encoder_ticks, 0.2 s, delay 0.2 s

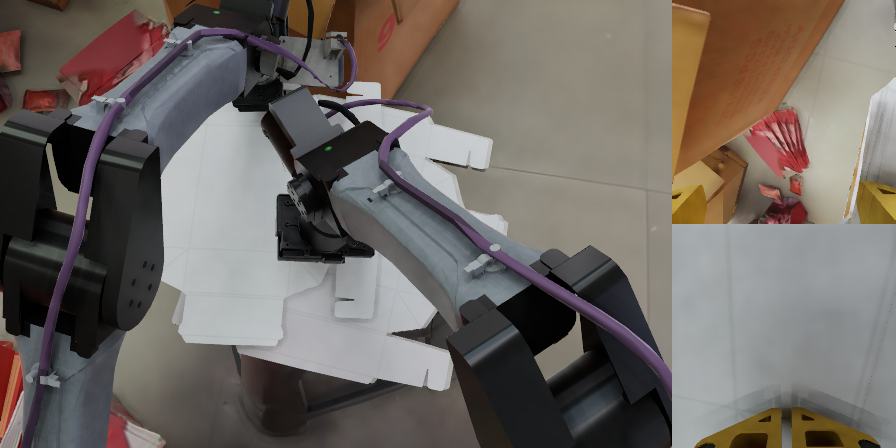R joints 38 126 91 -48 -9 31, 334 57 16, 1 19 -98, 12 -97 -19, 0. L joints -11 139 108 -29 -9 75, 571 144 25, 51 5 -86, -85 -9 -51, 63. Camera 118 7 700, 34 4 -94, 10 -99 0
2476,3484,3084,1507,1950,2406,0,1922,3624,3273,1716,1949,2906,63

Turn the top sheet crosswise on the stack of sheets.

2477,3494,3083,1501,1932,2405,0,1914,3542,3207,1695,1934,2887,64
